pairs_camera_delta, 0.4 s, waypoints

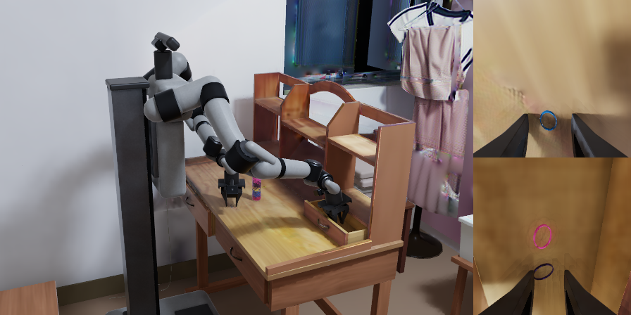R 355 228 1730, 23 88 42, 90 -36 26, 24. L -20 177 1902, -1 94 35, -100 0 -3, 33. Camera 831, 0 -94 -34

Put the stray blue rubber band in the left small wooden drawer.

R: position x=-1 y=+0 z=+0 rotation rx=-0.1 ry=+0.2 rz=-0.1 | L: position x=+1 y=+1 z=-1 rotation rx=+0.1 ry=-0.2 rz=-0.7 grip=-33
